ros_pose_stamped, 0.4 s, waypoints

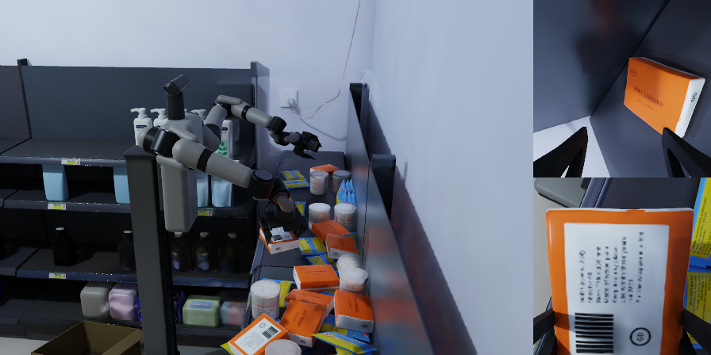R 387 -396 97, -10 30 -95, 92 40 3, 82. L 483 393 125, 68 45 -58, -43 -40 -81, 59. Camera 473 -1756 788, -9 94 -34, 100 9 0
right_pose: {position: {x: 0.3871, y: -0.3957, z: 0.0965}, orientation: {x: -0.538, y: -0.828, z: -0.100, w: 0.123}}
right_gripper: {position: 0.0821}
left_pose: {position: {x: 0.4830, y: 0.3927, z: 0.1246}, orientation: {x: -0.802, y: 0.382, z: -0.239, w: 0.392}}
left_gripper: {position: 0.0588}

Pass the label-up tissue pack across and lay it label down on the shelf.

right_pose: {position: {x: 0.4326, y: -0.2761, z: 0.1296}, orientation: {x: -0.535, y: -0.776, z: -0.327, w: 0.075}}
right_gripper: {position: 0.0414}
left_pose: {position: {x: 0.4861, y: 0.2702, z: 0.1755}, orientation: {x: -0.874, y: 0.364, z: -0.257, w: 0.195}}
left_gripper: {position: 0.0595}
